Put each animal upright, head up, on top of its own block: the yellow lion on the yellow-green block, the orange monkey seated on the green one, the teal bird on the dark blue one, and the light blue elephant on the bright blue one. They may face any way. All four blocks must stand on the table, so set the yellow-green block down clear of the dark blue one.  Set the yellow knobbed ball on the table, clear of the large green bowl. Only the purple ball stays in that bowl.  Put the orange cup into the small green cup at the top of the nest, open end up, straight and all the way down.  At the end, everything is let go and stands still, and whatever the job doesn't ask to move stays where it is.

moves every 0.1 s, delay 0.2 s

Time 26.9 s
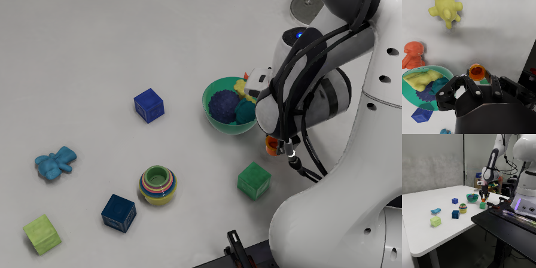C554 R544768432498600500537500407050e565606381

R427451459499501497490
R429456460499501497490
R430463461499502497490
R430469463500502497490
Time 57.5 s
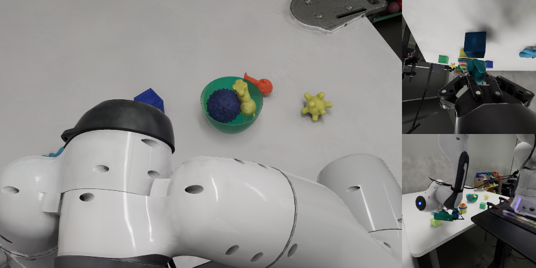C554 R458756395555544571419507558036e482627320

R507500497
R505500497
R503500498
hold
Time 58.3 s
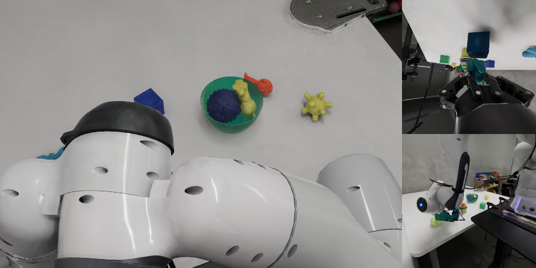C554 R460757394556543571420506559036e482627319

hold
hold
hold
hold
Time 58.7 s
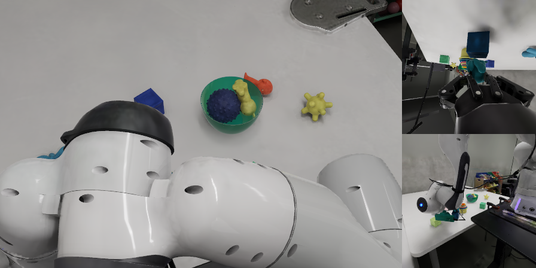C554 R460757395555543571419506559036e482627319

hold
hold
hold
hold
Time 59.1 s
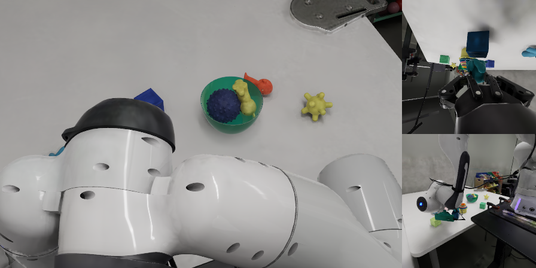C554 R460756395556543571420506559036e482627320

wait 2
R500502500
R500503501500500501490
R500506501500500502490
R500509501
R500512501500499503490e497508490
R499514502500499503490e496510488
R499514502500499503490
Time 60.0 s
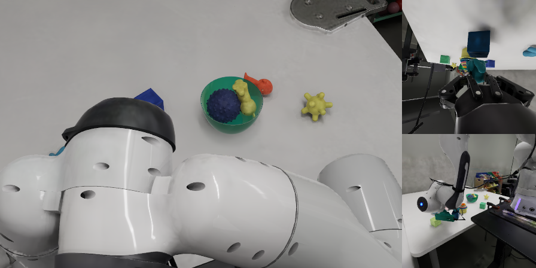C554 R461757394556543571420506559036e482626320

R498512502
R498511501
R498509502e496512487
R498508502e496511487
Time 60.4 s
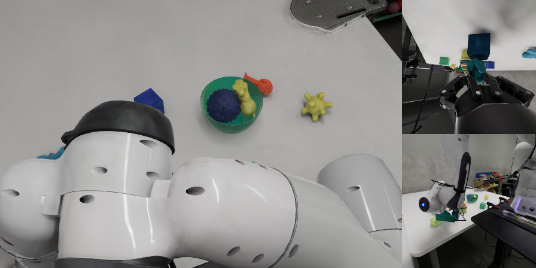C554 R461758394554544571419505559036e482627319

R497508502
R497508501
R497507501
R497505501500500500540
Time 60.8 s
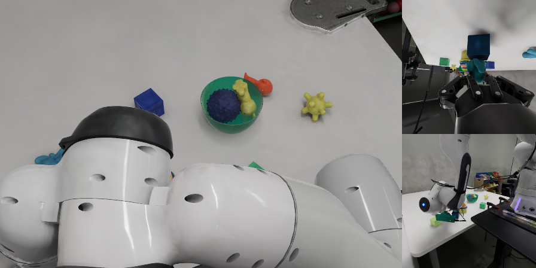C554 R461759394554545571419503559036e481628317

R497502502500500499540
R497500502500500499540
R497500502499500499534
R499499501499500499525
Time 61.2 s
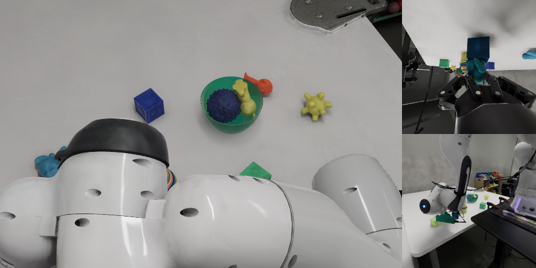C554 R461761394554545572419502559048e481629315

R500499500500500500516
R501500499500500500508
hold
hold
